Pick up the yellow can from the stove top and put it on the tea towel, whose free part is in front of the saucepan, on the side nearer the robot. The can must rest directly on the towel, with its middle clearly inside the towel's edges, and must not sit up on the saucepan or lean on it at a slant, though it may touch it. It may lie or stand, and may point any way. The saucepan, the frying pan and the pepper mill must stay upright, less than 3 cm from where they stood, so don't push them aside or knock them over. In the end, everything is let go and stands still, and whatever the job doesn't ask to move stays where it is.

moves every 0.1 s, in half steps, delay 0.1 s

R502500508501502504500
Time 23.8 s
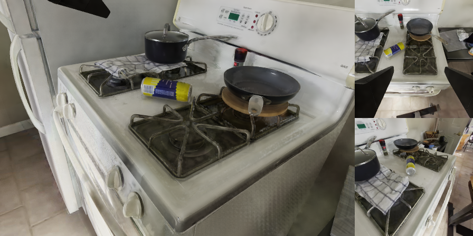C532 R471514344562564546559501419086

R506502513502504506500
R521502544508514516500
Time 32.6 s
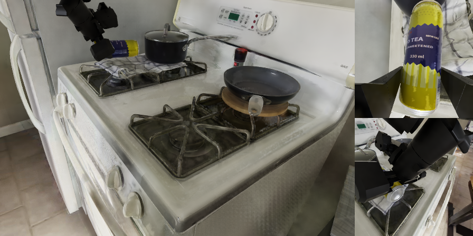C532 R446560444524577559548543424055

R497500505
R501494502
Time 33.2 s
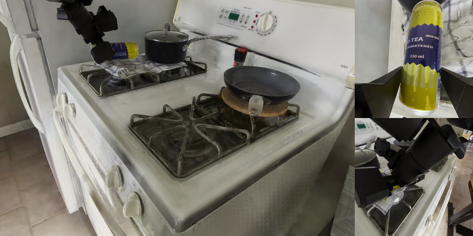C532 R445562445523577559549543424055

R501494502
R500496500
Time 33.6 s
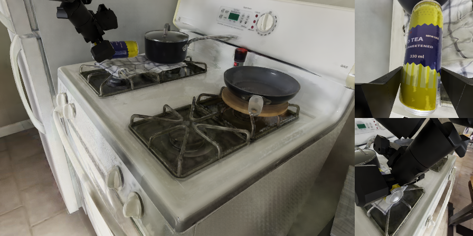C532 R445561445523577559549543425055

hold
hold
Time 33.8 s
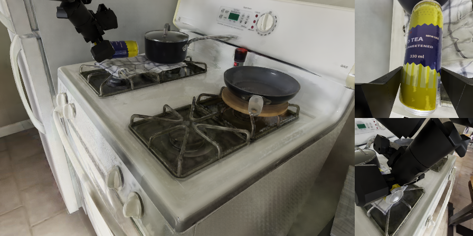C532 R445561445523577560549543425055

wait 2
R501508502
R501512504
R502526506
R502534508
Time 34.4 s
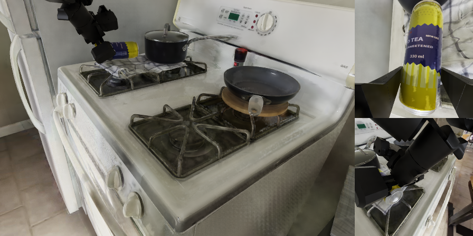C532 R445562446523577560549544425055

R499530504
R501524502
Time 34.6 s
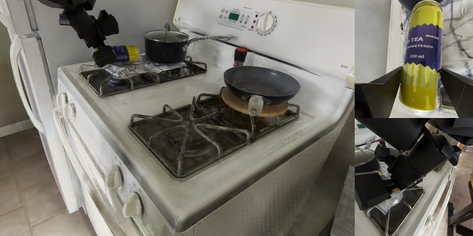C532 R446566446523577560549543425055

R501512502
R500508500
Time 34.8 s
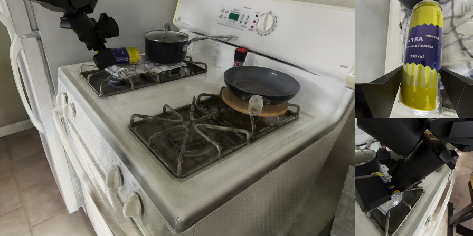C532 R446567447524576560549544425055

R499508498
R499510498
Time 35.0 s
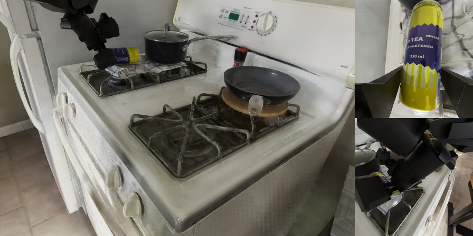C532 R446567447524576560550544425055

R499508498
R499506498
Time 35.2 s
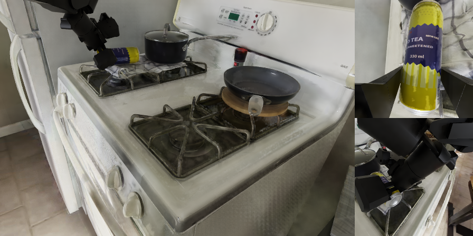C532 R446567447524576560550544425055

R499506498
R499506498
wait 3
R500502500498500501522
R499504498499500503522
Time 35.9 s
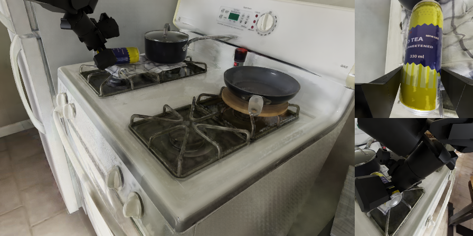C532 R446567447524576560550544425057

R498500501500500500516
hold
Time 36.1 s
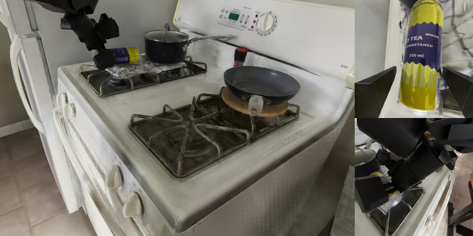C532 R446567447523576560550544425077

hold
hold
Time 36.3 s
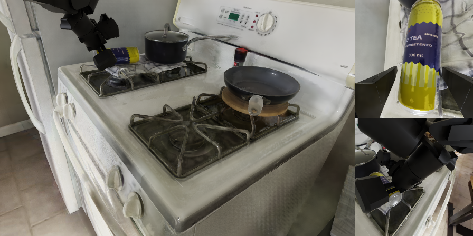C532 R446568447524577560549543425075

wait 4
R499494498
R499488496
R492460484
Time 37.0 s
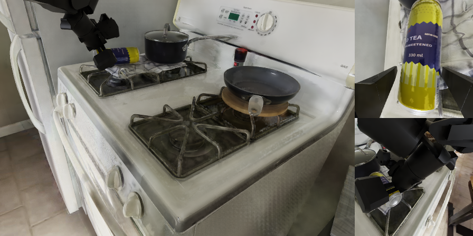C532 R446567446523577560549543425075

R489436472
R484412459
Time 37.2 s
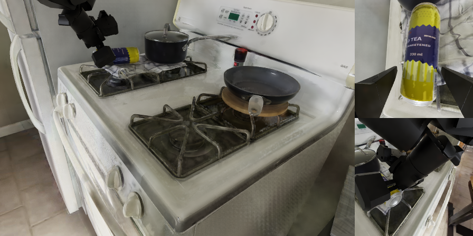C532 R445563445524577559549543425075

R481402454
R480408452
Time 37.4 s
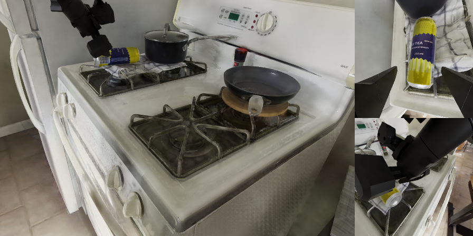C532 R444554441524577560550543425075

R481416454
R486438465
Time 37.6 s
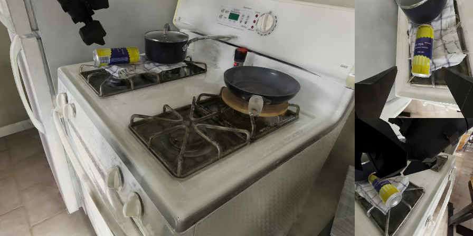C532 R442544436524577560550543425075

R487456473
R493474485
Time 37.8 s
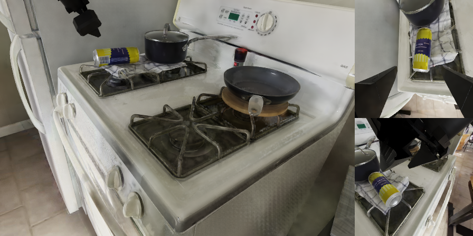C532 R441539433524577560550543425075

R496486493
R499496498
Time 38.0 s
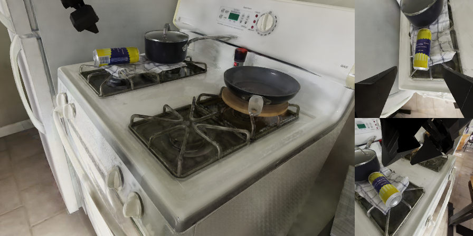C532 R440536432524577560550543425075

hold
hold
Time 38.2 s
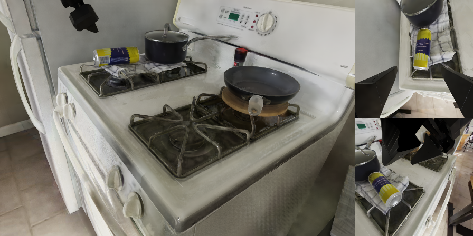C532 R440536431524577560550543425075

R496498501
hold
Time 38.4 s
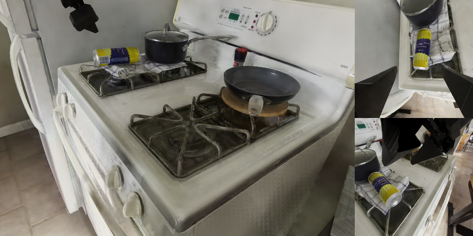C532 R440536431524577560550543425075

hold
hold
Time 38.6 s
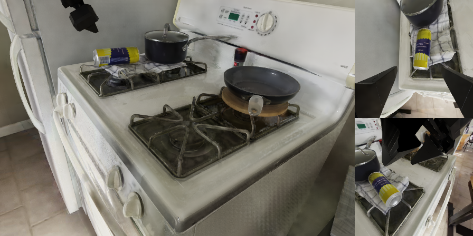C532 R440536431524577560550543425075

hold
hold
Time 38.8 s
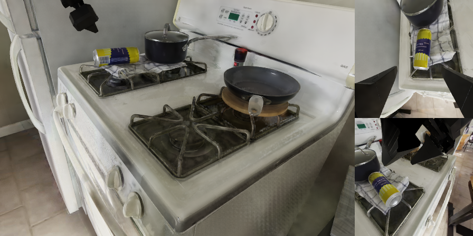C532 R440536432524577560550543425075

hold
hold
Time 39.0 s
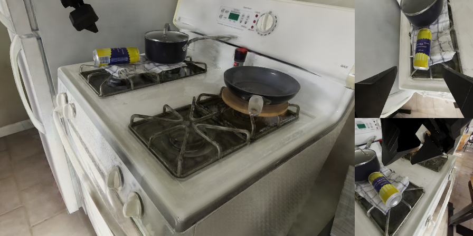C532 R440536432524577560550543425075

hold
hold
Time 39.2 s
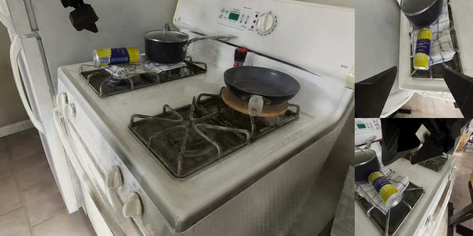C532 R440536432524577560550543425075

done
